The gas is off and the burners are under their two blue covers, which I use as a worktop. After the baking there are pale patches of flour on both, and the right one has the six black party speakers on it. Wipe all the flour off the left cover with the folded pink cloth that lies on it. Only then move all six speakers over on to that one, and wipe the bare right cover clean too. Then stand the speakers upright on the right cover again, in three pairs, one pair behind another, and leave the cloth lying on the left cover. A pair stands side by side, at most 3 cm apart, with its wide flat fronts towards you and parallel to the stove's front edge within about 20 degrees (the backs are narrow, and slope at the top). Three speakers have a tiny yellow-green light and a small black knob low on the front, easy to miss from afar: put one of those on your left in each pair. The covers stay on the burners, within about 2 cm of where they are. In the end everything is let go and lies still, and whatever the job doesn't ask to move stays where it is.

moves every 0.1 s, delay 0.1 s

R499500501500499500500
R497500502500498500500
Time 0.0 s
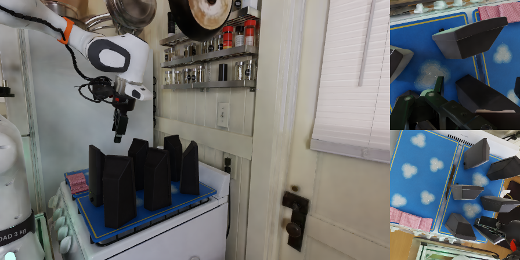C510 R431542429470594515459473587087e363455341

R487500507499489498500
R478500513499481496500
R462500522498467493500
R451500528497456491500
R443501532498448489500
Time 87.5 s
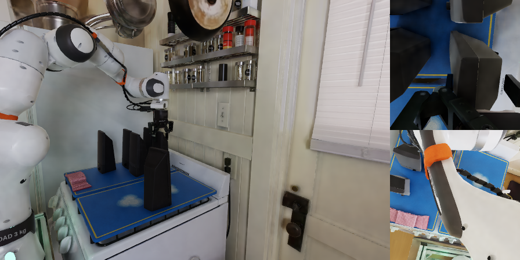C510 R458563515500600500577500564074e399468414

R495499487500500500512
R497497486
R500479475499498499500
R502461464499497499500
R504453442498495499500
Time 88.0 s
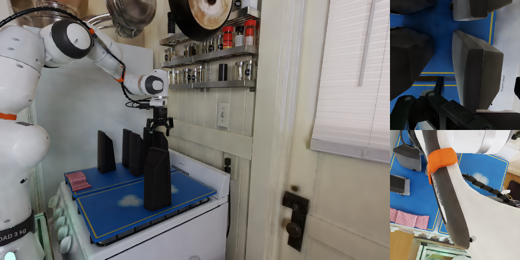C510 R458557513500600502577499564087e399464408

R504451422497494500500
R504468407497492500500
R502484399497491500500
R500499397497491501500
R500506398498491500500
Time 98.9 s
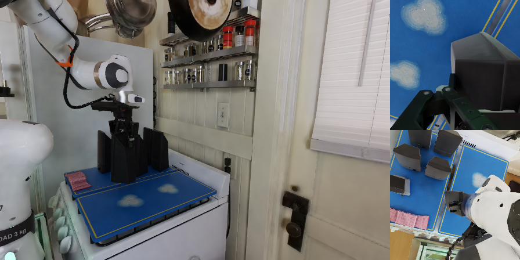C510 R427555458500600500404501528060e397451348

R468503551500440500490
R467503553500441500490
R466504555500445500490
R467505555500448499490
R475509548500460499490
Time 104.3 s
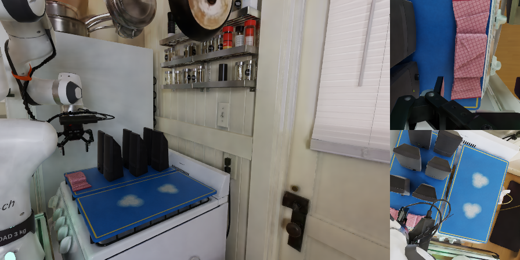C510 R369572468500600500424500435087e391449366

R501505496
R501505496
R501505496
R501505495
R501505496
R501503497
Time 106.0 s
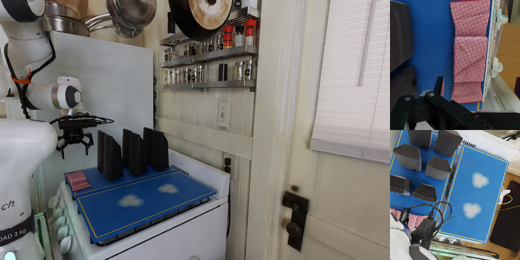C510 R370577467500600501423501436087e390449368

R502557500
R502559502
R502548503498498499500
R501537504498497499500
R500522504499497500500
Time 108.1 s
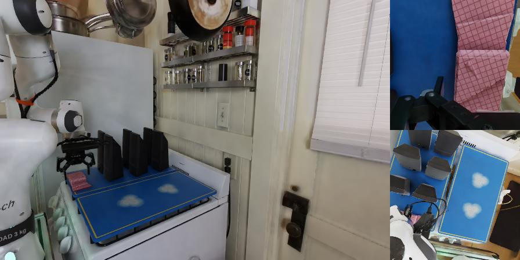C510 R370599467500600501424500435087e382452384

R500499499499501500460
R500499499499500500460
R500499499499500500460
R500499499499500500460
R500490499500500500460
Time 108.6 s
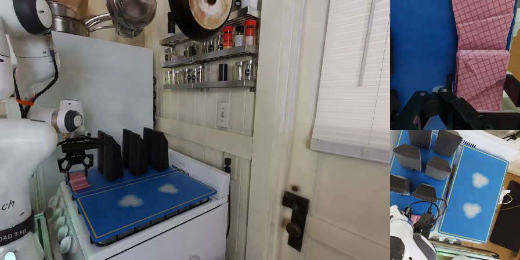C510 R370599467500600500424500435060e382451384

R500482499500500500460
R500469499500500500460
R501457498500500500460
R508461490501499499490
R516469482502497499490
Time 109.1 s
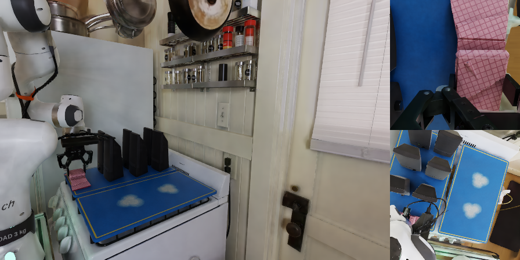C510 R369591467499600498425498434060e385450378

R531481464502490498490
R542491448502482498490
R555495438502479499490
R562496435502480500490
R570494442503477500490
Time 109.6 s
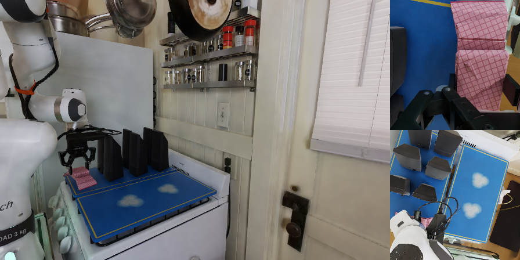C510 R383588453500600497437498422060e393449363

R574493450504474500490
R576493457504475500490
R577494460504479500490
R575495459503486500490
R574496457503491499490
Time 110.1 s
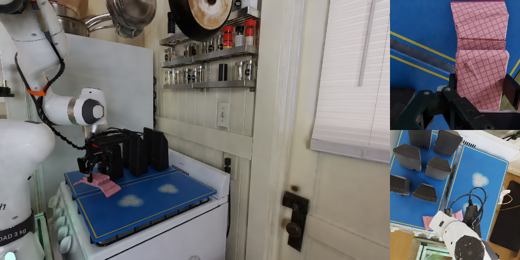C510 R412587437499600498459497409060e399452344

R568501457503495499490
R562506459503497498490
R546516468502497498490
R533524477502497498490
R518529489502497497490e508494523
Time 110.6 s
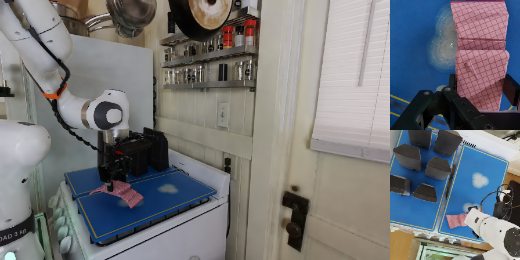C510 R434589423497600499461498408060e398454337

R511532495502498496490e510491535
R506526499501498496490
R503519502501498497490
R503511504502498497490
R503506505503498497490
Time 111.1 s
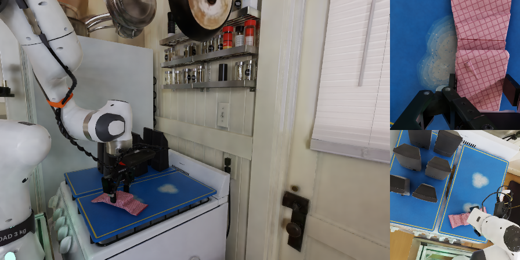C510 R436597421498600498462497408060e400452344

R504503505503498497490
R503501505503498497490
R503501505503498497490
R503501505503498497490
R502501503502499498490
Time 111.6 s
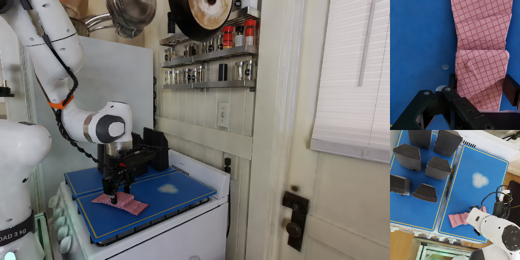C510 R437597422499600499463499407060e401452346

R500502501
hold
hold
hold
hold
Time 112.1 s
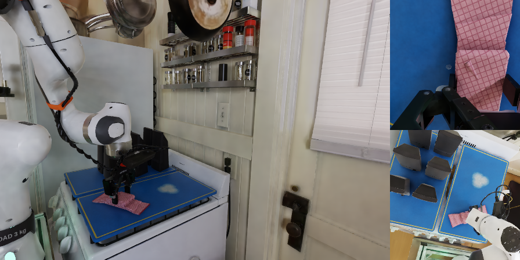C510 R437598422500600500464500407060e401452347

R500505500
R501510501
R506513504
R511514508
R524510516
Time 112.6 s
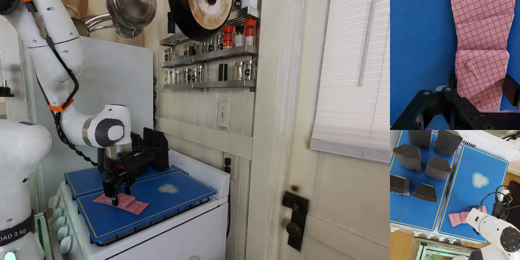C510 R437600423500600501462501407060e402451351

R536507524
R548507529
R557507532497498498490
R562507533497497496490
R565506533496497495490
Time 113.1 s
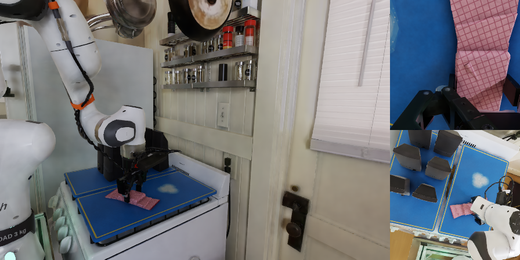C510 R448600433494600505460502408060e403452367

R566506533495496493490
R563506534494496494490
R555506537494496497490
R549506539495497500490
R545504544497497502490
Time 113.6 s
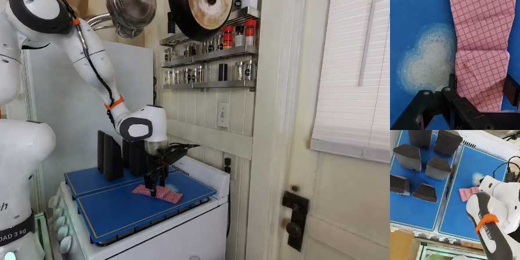C510 R471600444503600502461503408060e397456395

R541503548498497503490
R528504547499498504490
R516506546499498505490
R493507531500498505490
R474507519500498505490
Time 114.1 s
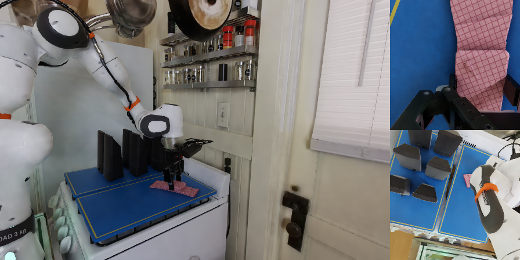C510 R484600456505600499462501407060e398463408

R456506503501499505490
R442504493502499505490
R432503482502499505490
R425503472502499506490
R423502465502499506490
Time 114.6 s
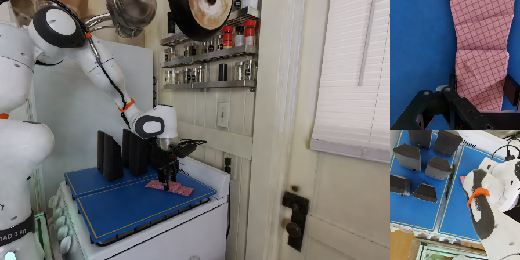C510 R474601453506600499462501407060e396461404

R423503460502499506490
R423502459502498507490
R423503460503498507490
R422503463504499508490
R420503465505499509490
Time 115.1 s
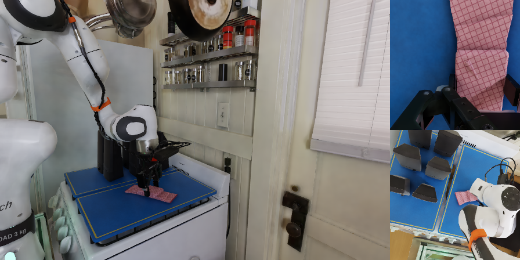C510 R458601439509600496463499407060e397453383

R416502467505500510490
R415502469504500509490e509498419
R416496477502500508490e498501429
R419491484500500506490
R426473498499500504490
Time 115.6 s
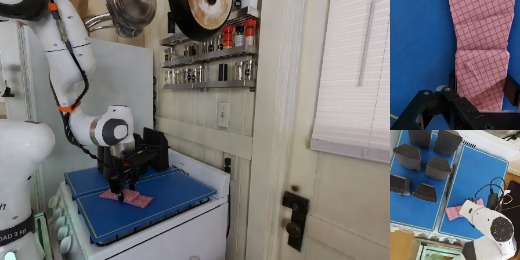C510 R432601431502600501464502407060e403451358

R435457511
R441452518499501502490
R443454522500502502490
R441467521500508503490
R440479519499512503490
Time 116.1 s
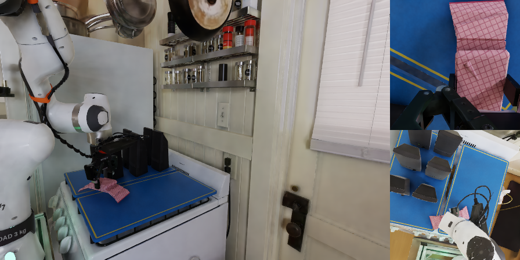C510 R413590437502600502463502407060e401452345

R440489518498517502490
R440494518497519502490
R443496522496517501490
R446498528496514501490
R451499537497514500490
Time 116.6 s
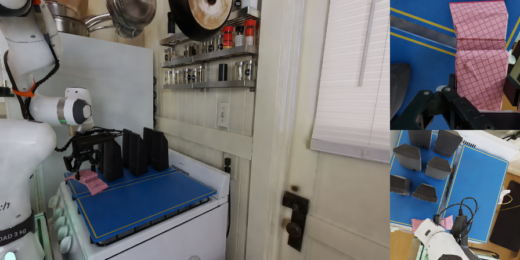C510 R389586445500600503444502417060e400451349

R454500544497517500490
R458501548497519500490
R460503551497521500490
R465508545497516500490
R469513539497512500490
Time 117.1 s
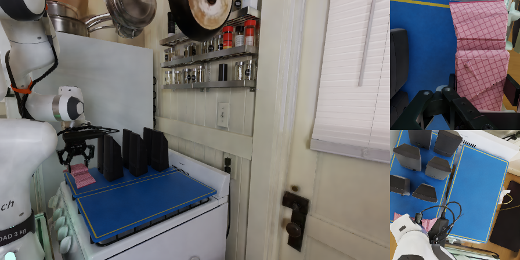C510 R376585460501600502427502431060e393449365

R477522527497507500490
R482529518498504501490
R487532510498502501490
R489532505
R490523504
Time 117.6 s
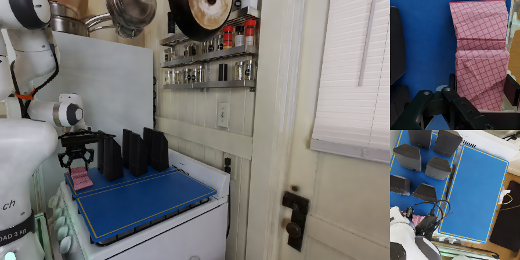C510 R372594466502600502423502437060e385450379

R490515503
R490506504
R489501503
R489499503499498502490
R489499502499498502490
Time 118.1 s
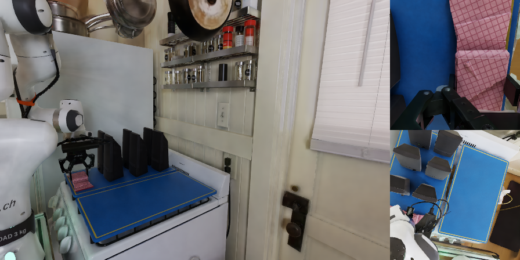C510 R372598467502600501422503437060e383451384

R489499502499498502490
R491499501
R494500500
R498501499
R500501499
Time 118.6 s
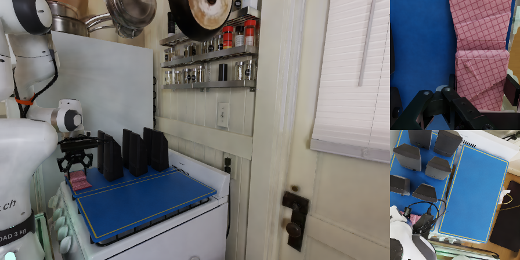C510 R369598467501600501423501436060e382451384

hold
hold
R501499498
R501499498
R500499499
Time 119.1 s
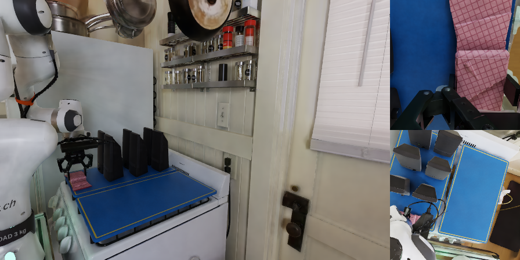C510 R370598467501600500423501436060e382452384

hold
hold
R500499500500501501527
R500499499500501501527
R500499499500500500527
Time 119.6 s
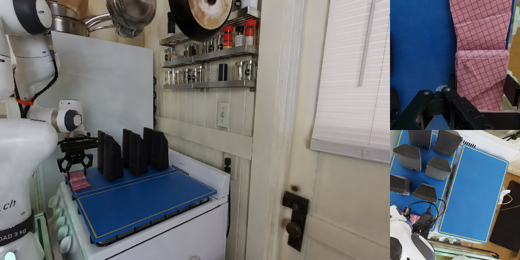C510 R370598467500600500423500436066e382452384

R501499499500500500520
R501495500500500500512
R501491500
R501471500
R501452499
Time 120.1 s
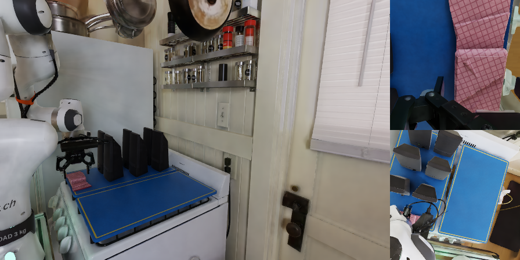C510 R369597467500600499423499436087e383451381

R502432499
R504420498
R506414497
R508414497502501499500
R514417499502501498500
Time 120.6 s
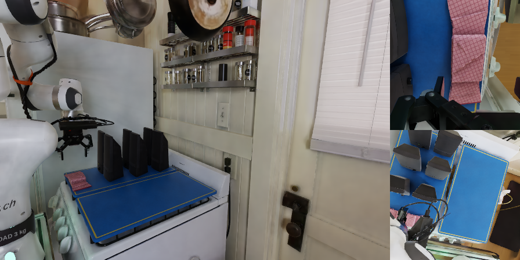C510 R368570468498600498424497435087e391449367

R520420502502502497500
R537435510502502496500
R552448517502502496500
R569471524501501496500e495499504
R580488529500501496500e492498518
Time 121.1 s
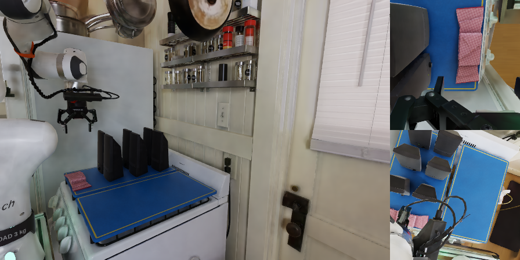C510 R378544471497600500423498436087e397450356

R580500530500501496500
R575506531499500496500
R557508526499500495500
R541507523499499495500
R524506517499499496500
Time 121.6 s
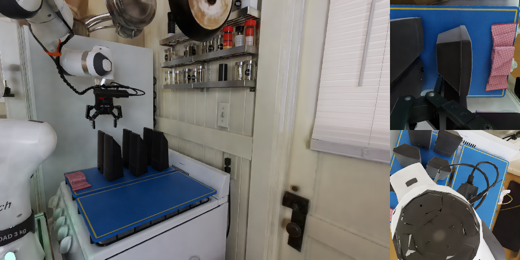C510 R402543478497600501423498436087e396449360

R514505512499500496500
R510504509500500497500
R508504506
R508503505
R507503505
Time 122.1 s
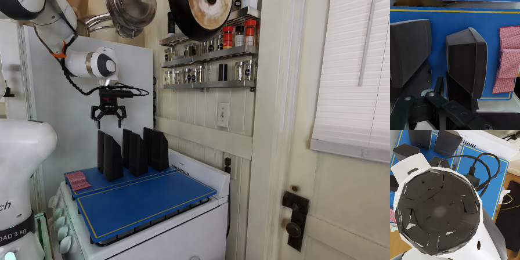C510 R404544480498600500423499436087e395449363

R507503505
R506503505
R505503504
R503502503
R502500502
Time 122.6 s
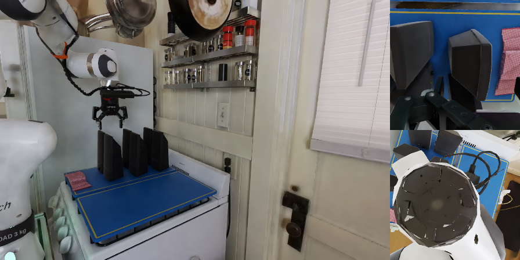C510 R406545481500600499423499436087e395449365

hold
hold
hold
hold
hold
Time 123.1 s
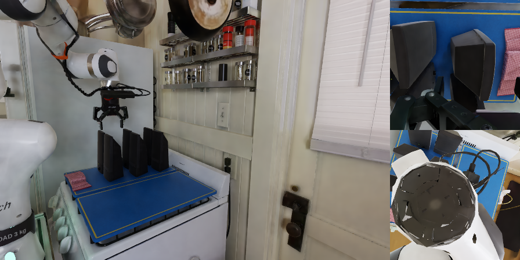C510 R406545482500600500423501436087e395449365

hold
R499501499
R499503499
R499514500500501500500
R499524500
R499540499
R499552499
R498552498
R498546498
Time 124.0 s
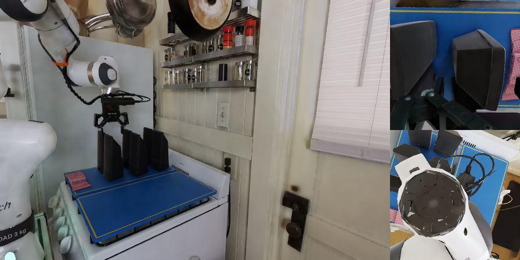C510 R407556482501600501423502436087e394449368

R497531499
R496518500
R495508500
R495504500500501503500
R495503500500501503500
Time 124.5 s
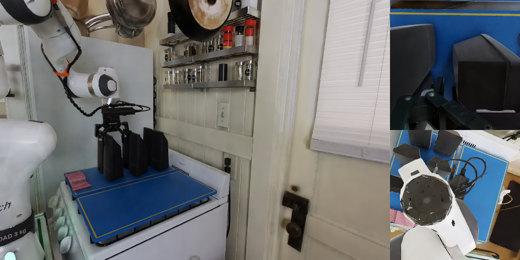C510 R407563482503600500423502436087e393449372

R495503500500501503500
R494503500500501503500
R495503500
R496503500
R498502500
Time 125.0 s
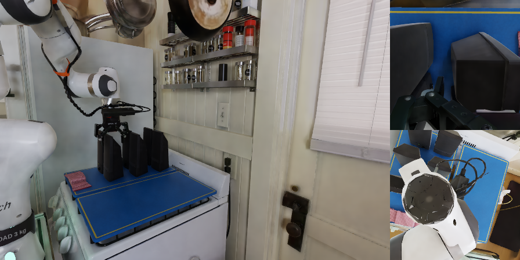C510 R406564481501600500422501437087e393449372

R498502500
hold
hold
hold
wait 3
R500499500500500500460
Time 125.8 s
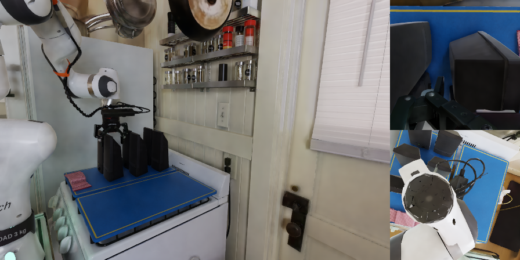C510 R406564481500600500423500437087e393449373

R501499500500500500460
R501499500500500500460
R501499500500500500460
R500499500500500500460
R499500499500500500460
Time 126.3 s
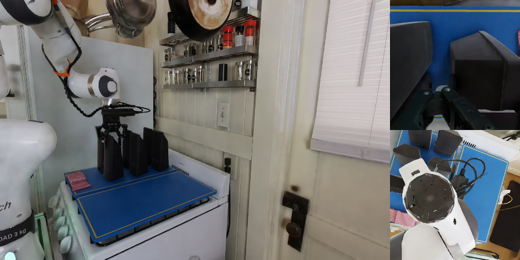C510 R406564482500600501422501437060e393450373

R498500498499500500460
R498500498499500500460
R498500498
R498500498
R498500498
R498500498
R498500498
R498500498
R499492500
R499484503
R500476505
R502469509
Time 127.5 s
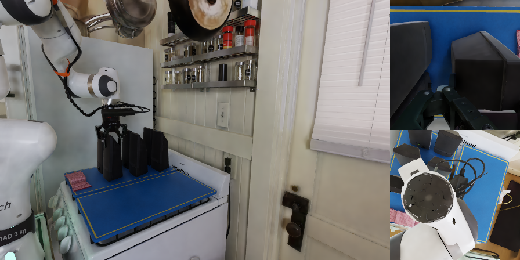C510 R405563481500600499423499436060e393449373

R505471511
R506476509
R506483507
R506487505
R505488504
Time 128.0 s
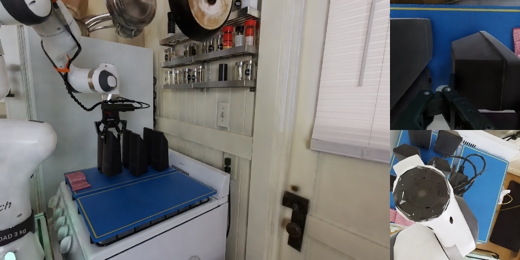C510 R405559483500600498423499436060e393449372

R505488504
R505489504
R505491502
R505495501
R504499500
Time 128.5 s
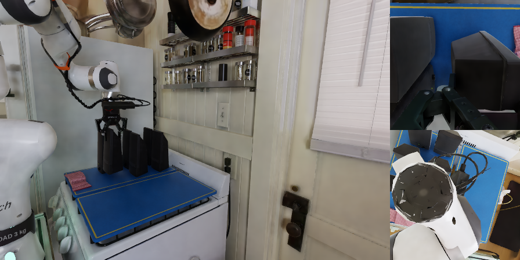C510 R406556484500600500423500437060e393449372

R502501499
R501502499
R500502500
R500502500
R500502500
R500502500
R500502500
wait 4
R501501499
R502500498
R509500487
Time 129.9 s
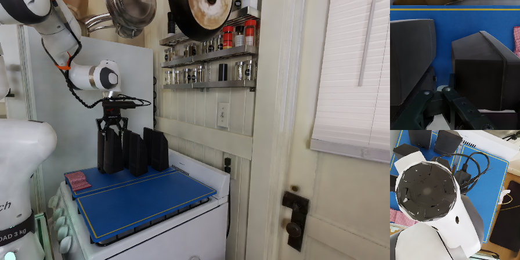C510 R406556484500600499422500437060e393449371

R516499477
R528498457
R536496441
R542494427502497500490
R542493420503497501490
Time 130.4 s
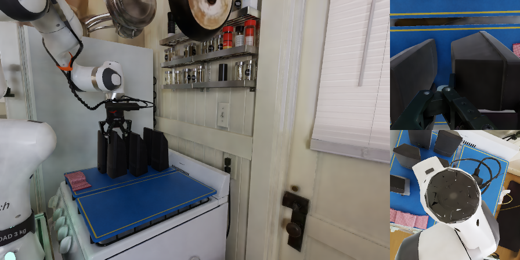C510 R417558471501600497421499439060e396450362

R542493418503496501490
R541494420504496501490
R541495422504496501490
R541495424504496501490e490525424
R541496426503496501490e484527431
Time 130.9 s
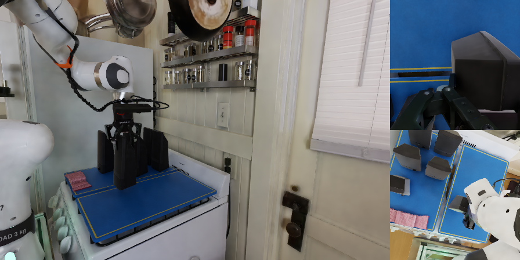C510 R436557443500600498421499439060e398454337

R542496428503496500490
R537499437503495500490
R532502445503495500490
R521505463503496500490
R512508476502496499490
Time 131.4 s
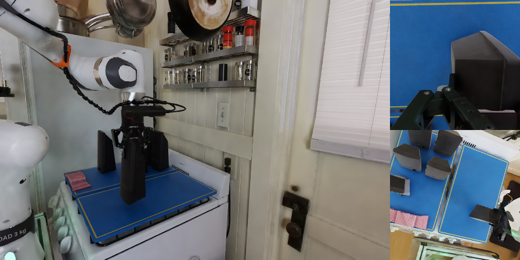C510 R451557420499600499421499439060e393461321

R505509489501496499490
R501509496501496498490
R501509499501496498490
R503509501502497498490
R504510502502497498490
